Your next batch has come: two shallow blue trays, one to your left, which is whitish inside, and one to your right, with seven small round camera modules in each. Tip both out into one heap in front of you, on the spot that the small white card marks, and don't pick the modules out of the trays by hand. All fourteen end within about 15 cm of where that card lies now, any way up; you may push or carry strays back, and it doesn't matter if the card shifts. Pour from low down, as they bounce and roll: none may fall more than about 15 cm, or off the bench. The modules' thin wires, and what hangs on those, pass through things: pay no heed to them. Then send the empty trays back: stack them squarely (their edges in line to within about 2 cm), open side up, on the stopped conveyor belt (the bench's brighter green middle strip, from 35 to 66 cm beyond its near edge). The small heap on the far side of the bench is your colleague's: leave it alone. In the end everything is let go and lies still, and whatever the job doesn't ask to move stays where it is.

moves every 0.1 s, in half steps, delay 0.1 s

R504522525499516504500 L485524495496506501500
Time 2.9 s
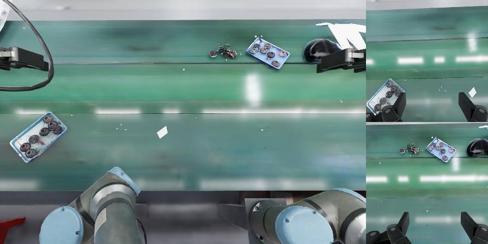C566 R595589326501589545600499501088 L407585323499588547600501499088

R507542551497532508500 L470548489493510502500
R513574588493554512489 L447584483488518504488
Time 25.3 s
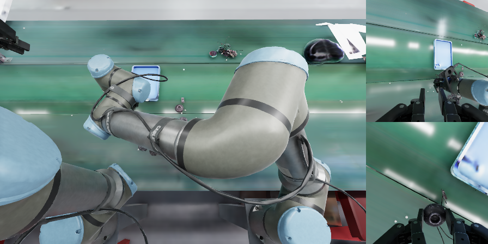C566 R437683341500600500586500551041 L383597350539589524591459501026

R499482502
R501496503
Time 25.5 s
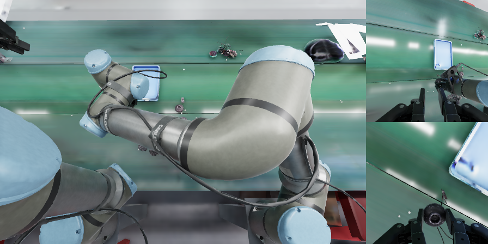C566 R437680341500600499586500551041 L383597350539589524591459501026

R501496503
R501496503
hold
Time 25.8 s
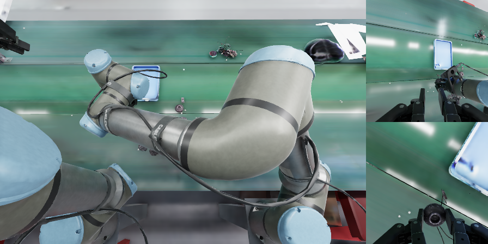C566 R437680341500600500586500551041 L383597350539589524591459501026

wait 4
R527498478
R554498458
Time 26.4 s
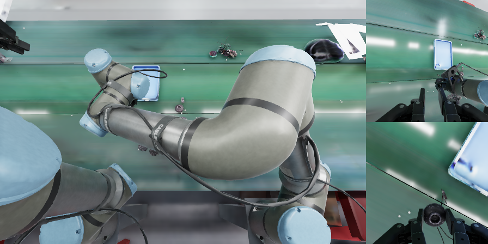C566 R437679341500600500586500551041 L383597350539589524591459501026

R588494427
R603494414
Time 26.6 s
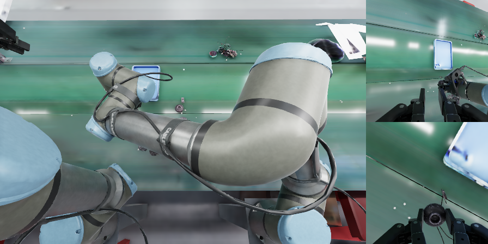C566 R443679336500600500586500550041 L383597350539589524591459501026

R582522432
R546552461
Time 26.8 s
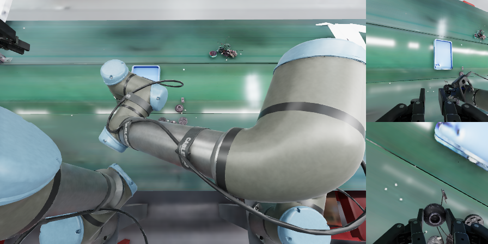C566 R453679328500600500586500551041 L383597350539589524591459501026

R513562488
R507550492
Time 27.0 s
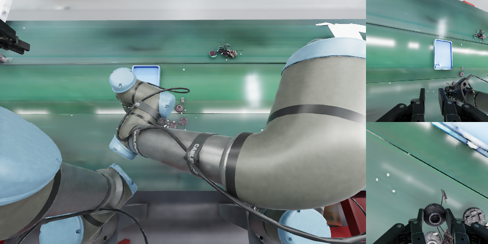C566 R456684326499600500586501551041 L383597350539589524591459501026

R499526497
R501514498
